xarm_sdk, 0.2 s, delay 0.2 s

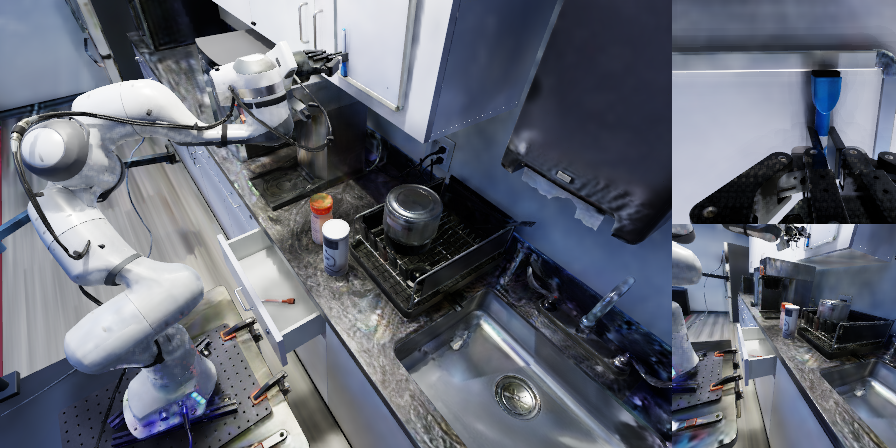R 664 269 763, 100 -1 -1, 1 100 1, 10. Camera 104 -521 1127, 40 58 -71, 83 -56 0
arm.set_servo_cartesian([664.2, 269.2, 763.3, 142.2, 89.4, 141.5])
arm.set_gripper_position(97)

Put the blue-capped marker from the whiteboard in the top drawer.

arm.set_servo_cartesian([615.1, 270.8, 760.7, 203.1, 88.4, 202.4])
arm.set_gripper_position(0)
